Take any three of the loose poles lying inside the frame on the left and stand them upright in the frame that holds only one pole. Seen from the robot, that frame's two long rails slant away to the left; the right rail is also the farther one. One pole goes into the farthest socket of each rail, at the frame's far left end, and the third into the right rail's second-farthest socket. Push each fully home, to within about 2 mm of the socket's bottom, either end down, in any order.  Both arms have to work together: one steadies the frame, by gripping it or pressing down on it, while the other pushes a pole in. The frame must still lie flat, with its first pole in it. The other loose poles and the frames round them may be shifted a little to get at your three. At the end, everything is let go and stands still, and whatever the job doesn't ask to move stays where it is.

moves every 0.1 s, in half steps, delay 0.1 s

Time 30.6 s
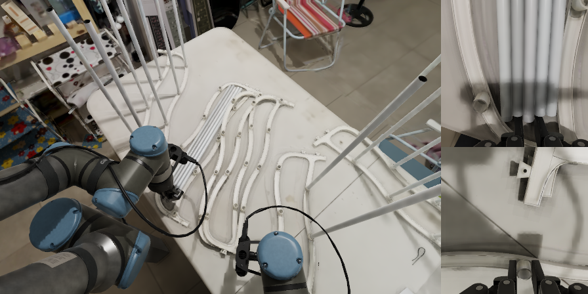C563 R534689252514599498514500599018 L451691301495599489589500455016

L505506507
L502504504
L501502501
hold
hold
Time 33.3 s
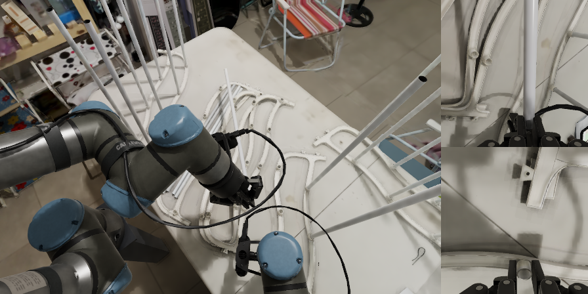C563 R534689252514599498514500599018 L517645284550585484586453519011

L599376506485466465490
L594372509485466465490
L583366518485466463490
L578362522485468463490
L564358531484468461490
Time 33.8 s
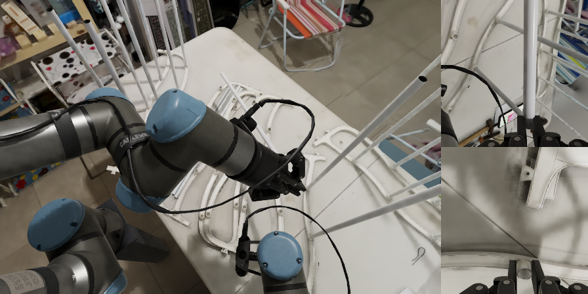C563 R534689252514599498514500599018 L538616286575566492561436546011

L558354534482468460490
L546352542482466457490
L539352546481464456490
L527352557478462453490
L520354561472462450490
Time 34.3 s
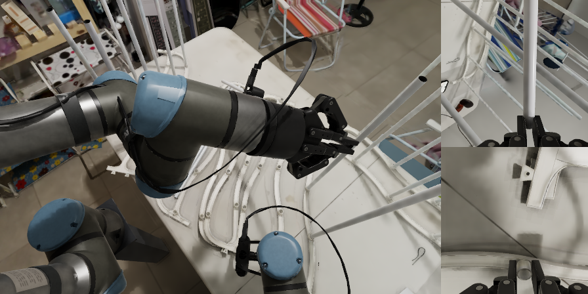C563 R534689252514599498514500599018 L550583295593537507523430567011

L509366570468460449490
L502376575462460450490
L494402581458460448490
L489420581455462448490
L483452584454462450490
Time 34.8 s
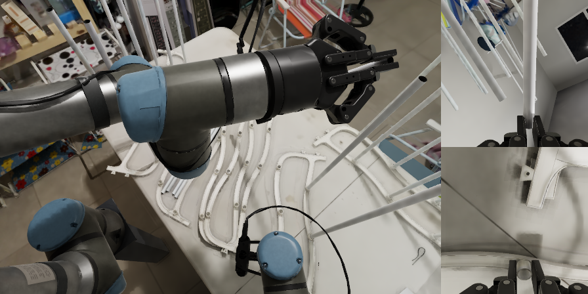C563 R534689252514599498514500599018 L551555311595504532474453584011

L479468583452464451490
L478502575457470458490
L478520563463474464490
L485536540478484477490
L491536522488490486490
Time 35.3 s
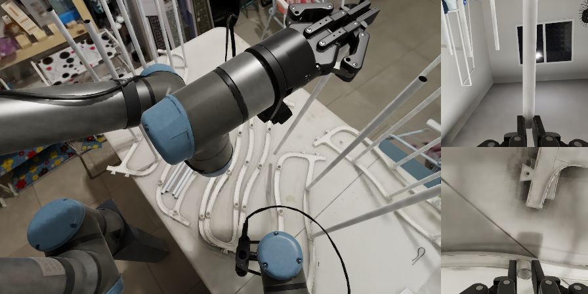C563 R534689252514599498514500599018 L546552328582488556444495582011

L497524506
L497510503
hold
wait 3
L495504490
L492510482
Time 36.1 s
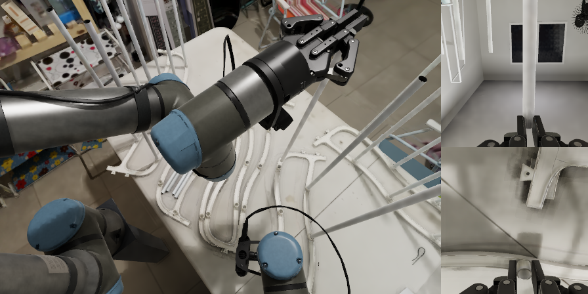C563 R534689252514599498514500599018 L546556329580487558441500581011

L490510478
L492510482
L495508490
L498512496
L500512500
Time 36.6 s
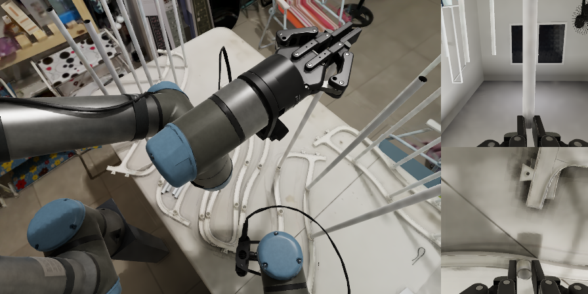C563 R534689252514599498514500599018 L544558326580487558441500581011

L500516500
L500516500
L500516500
L501512501
L501506501
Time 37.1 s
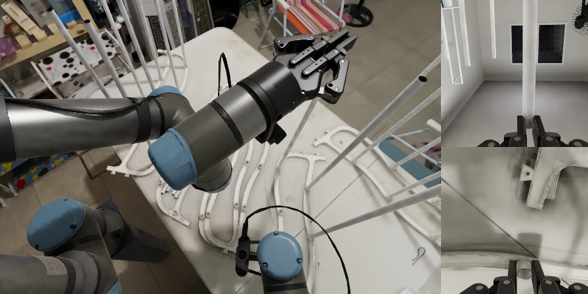C563 R534689252514599498514500599018 L544561326580487558441500581011

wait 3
L500506500
L500510500
L500516500
L500516500
L500512500
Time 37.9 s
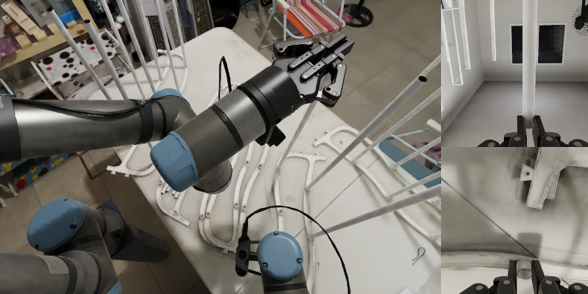C563 R534689252514599498514500599018 L544563326580487558441500581011

L501510501
L501510501
L501508501
L501508501
L503508503
L503508503
L503508503
L503508503
L503508503
L503508500
L503508500
L503508500
L503508503
L503508503
R500500500500500500540 L501504501499500501540
R500500500500500500540 L500502500500500500540
